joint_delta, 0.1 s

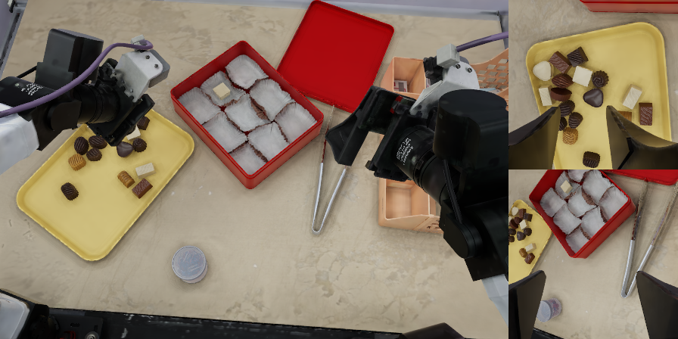R joints 18 57 60 -35 -5 28, 282 -177 263, 76 34 -56, 8 -90 -43, 87. L joints -16 87 63 -30 4 28, 361 208 132, 53 -23 -82, -65 -73 -22, 46. Camera -3 -43 808, 38 2 -92, 7 -100 1

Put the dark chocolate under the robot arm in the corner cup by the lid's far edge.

L550401414513550563501
